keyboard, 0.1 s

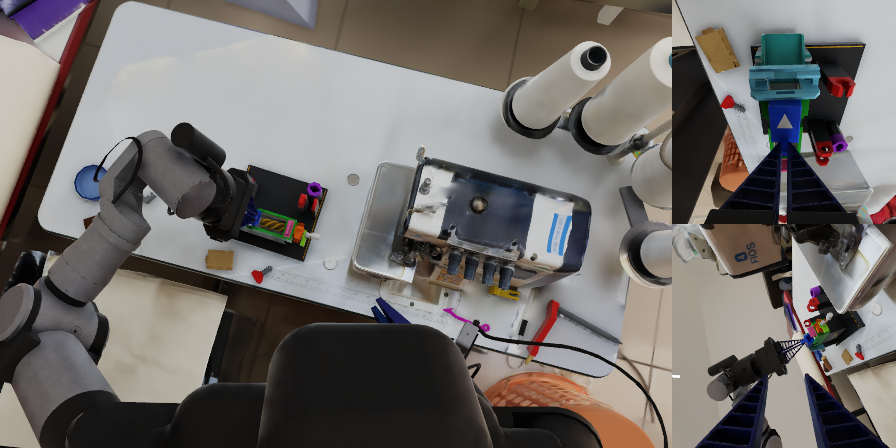R 71 953 38, -53 19 83, -13 95 -30, 38. L -151 1027 204, 23 97 -1, 31 -7 95, 8. Camera 1159, 0 98 18, 100 0 0

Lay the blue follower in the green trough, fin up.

L> a1 f3 w1 x8
